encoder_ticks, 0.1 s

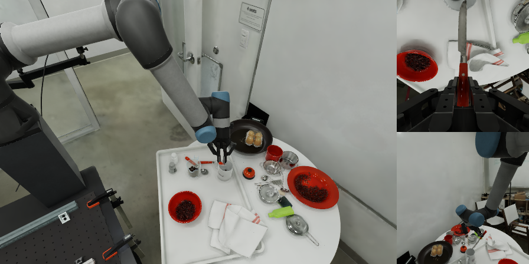R joints -207 -10 75 -152 -122 -65, 601 -298 266, -28 -45 -85, 66 -74 17, 14. Camera 175 -684 1019, 42 56 -71, 80 -60 0
-303,1935,2900,324,662,1312,14

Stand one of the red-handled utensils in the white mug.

-293,1978,2779,440,602,1193,0
